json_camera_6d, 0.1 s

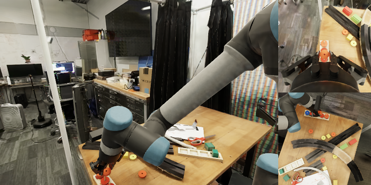R -128 297 546, -25 79 55, 77 -18 61, 34. Camera 516, -3 -97 -25
{"arm": {"position": [-0.128, 0.297, 0.546], "rotation": [-0.585, -0.579, 0.568, 0.772, -0.182, 0.609], "gripper": 0.034}}

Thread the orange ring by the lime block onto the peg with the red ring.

{"arm": {"position": [-0.138, 0.302, 0.559], "rotation": [-0.585, -0.579, 0.568, 0.771, -0.181, 0.610], "gripper": 0.018}}
